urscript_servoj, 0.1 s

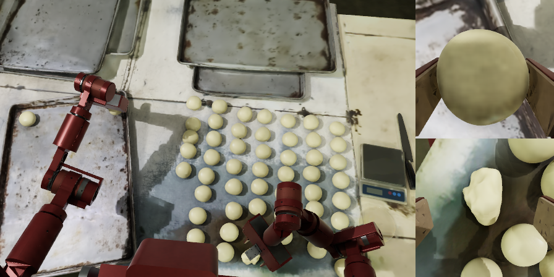R joints 146 -80 -129 -116 76 134 -44, 197 -186 75, -8 11 -99, 78 63 0, 73. L joints 19 96 -71 -35 -14 86 -6, 666 349 64, 32 -5 -95, -16 -99 0, 53. Camera 22 -39 1114, 46 3 -89, 9 -100 2
servoj([2.5421, -1.3900, -2.2514, -2.0235, 1.3250, 2.3390, -0.7650]) # right
rq_move(3) # right
servoj([0.3308, 1.6726, -1.2408, -0.6151, -0.2499, 1.5087, -0.1081]) # left
rq_move(73) # left

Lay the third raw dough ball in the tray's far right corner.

rq_move(2) # right
servoj([0.2731, 1.6646, -1.2833, -0.4833, -0.1949, 1.4454, -0.1782]) # left
rq_move(82) # left
